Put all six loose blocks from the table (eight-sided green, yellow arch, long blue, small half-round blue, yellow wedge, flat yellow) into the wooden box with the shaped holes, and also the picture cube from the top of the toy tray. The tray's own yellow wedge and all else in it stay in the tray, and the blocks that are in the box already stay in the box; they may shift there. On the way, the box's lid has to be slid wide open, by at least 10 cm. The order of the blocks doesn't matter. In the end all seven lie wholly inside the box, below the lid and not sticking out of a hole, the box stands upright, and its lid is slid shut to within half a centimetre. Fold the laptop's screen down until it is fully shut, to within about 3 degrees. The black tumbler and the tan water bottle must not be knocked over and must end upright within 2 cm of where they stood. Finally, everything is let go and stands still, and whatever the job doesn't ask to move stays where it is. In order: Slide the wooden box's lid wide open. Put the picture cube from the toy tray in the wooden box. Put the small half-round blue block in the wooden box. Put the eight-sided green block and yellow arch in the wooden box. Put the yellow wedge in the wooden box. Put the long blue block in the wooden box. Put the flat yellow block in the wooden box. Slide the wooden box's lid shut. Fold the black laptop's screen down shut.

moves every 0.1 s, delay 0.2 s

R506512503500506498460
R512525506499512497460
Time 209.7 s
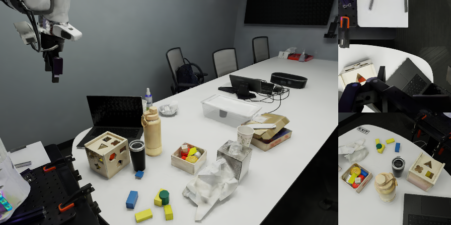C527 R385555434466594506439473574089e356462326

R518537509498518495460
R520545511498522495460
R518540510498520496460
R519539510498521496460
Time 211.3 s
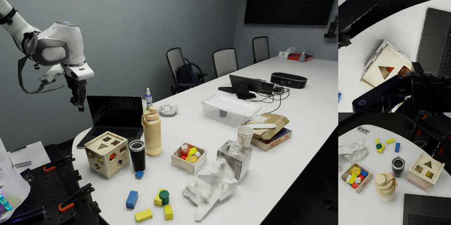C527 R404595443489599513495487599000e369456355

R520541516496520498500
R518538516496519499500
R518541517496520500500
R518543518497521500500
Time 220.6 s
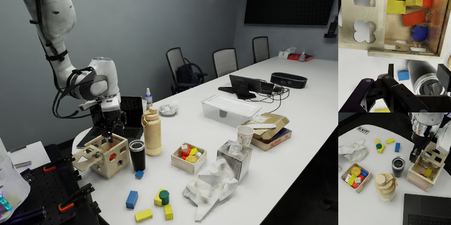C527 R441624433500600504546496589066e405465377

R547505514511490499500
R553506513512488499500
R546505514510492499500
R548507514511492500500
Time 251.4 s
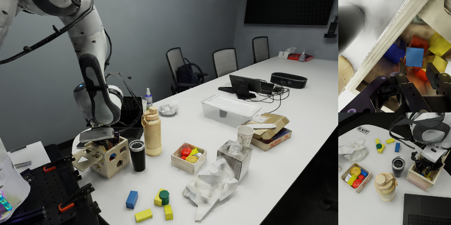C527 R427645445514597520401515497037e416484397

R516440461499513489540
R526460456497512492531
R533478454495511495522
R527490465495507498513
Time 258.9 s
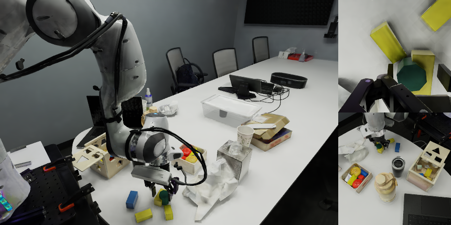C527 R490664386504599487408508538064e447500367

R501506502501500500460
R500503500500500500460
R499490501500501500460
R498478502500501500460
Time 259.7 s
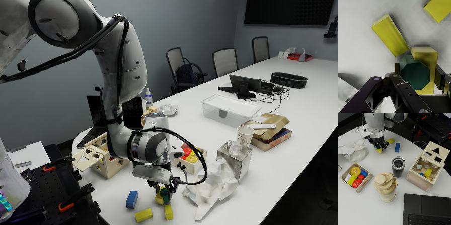C527 R492663390506599489409510541050e446499367

R457439518496514500490e451443511
R450442520496516500490e447445512
R443440526496519499490
R438439530496519499490
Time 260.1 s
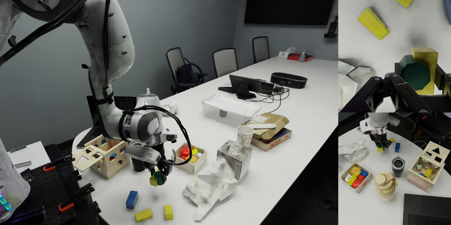C527 R486648399508599490416512553049e437487370

R450452518496514499490
R450453517496514499490
R453460513496514500490
R453463514496515500490
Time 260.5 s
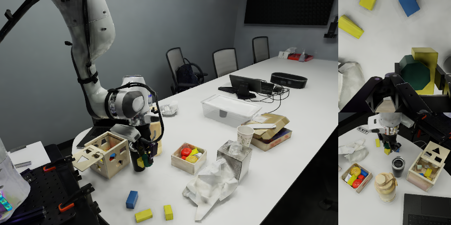C527 R473636411509599488426514566049e425476374

R453465516496514500490
R461471509496510500490
R461474509496510500490
R460475509496511500490
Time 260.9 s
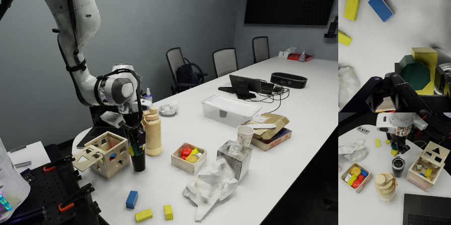C527 R463628419508599487436516575049e416470375

R456475513496512500490
R462478509496510500490
R461480510495510500490
R460482510495510500490
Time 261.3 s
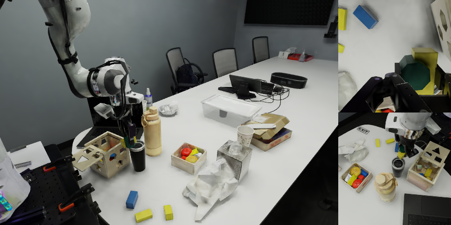C527 R454624426508599485444517581049e410468377

R456483514495512500490
R463485510496509500490
R463489511495510500490
R463493512495510500490
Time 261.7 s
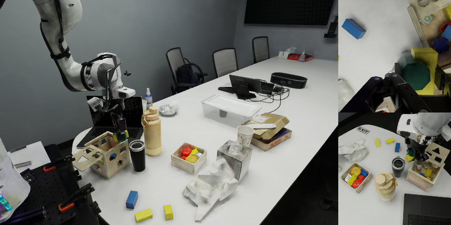C527 R444621433508598483452519586049e405466378

R460497516495512500490
R466498512495509501490
R469512508495510501490
R473524504495511501490
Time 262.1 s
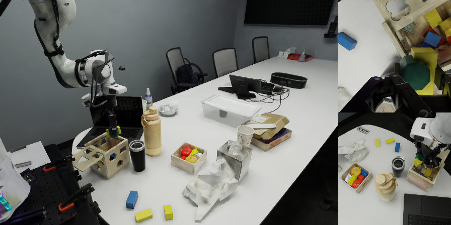C527 R434620439508598481461520590049e403466381

R476529501495510501490
R484537495495507501490
R493540490496503501490
R499531490
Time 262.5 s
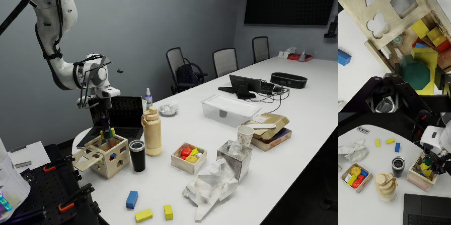C527 R426626442506597479471522593049e404469386

R501530489
R501526490
R501523491e504513515
R499519492e501510513
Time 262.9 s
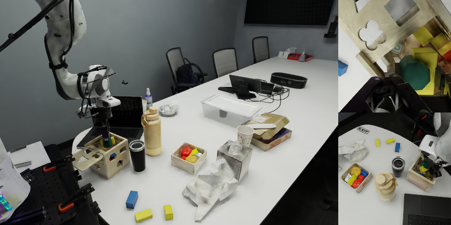C527 R426636440505597477473524593049e408475393

R499516493
R498512494
R499510494
R499508494
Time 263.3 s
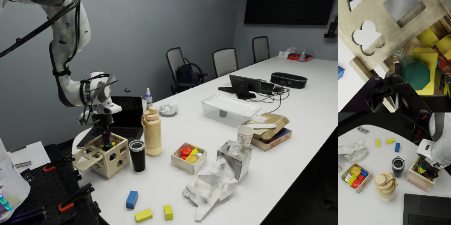C527 R426643438505597476473524593049e410479397

R499508494
R499507494
R499507494
R499504494
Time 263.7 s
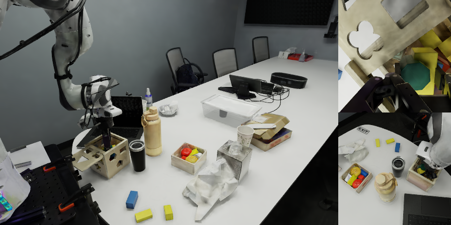C527 R426646438505597476473524593049e411481399

R498501495
R498499496
R498498496
R498497496
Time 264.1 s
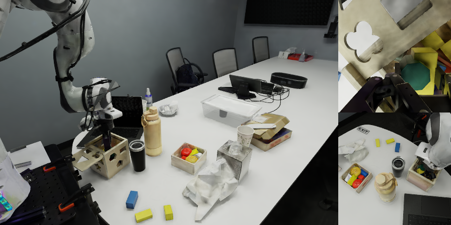C527 R426648437505597476473524593049e412483400

R498497496
R499497496
R499497496
R499497495
R499497496
R500497496
R500497497
R501497498
R501497499
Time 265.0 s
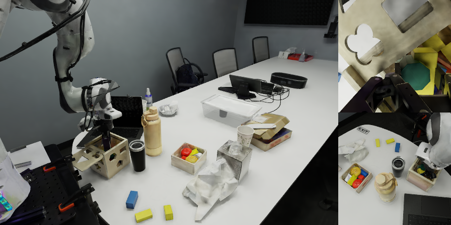C527 R426648437505597476473524593049e412483400

R501497499
R500498500
hold
hold
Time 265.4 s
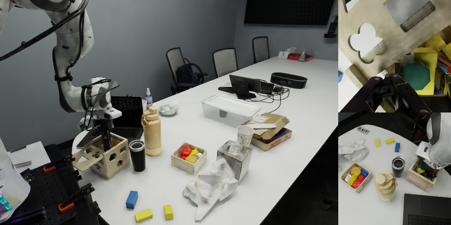C527 R426647436505597476473525593049e411482400

hold
hold
R499501500500500500514
R499501501500500500509
R499501501500500500509
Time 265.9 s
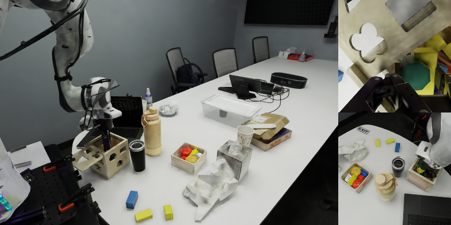C527 R426647436505597475472525593049e411482400

R500500501
R500488503
R499476506
R498455512
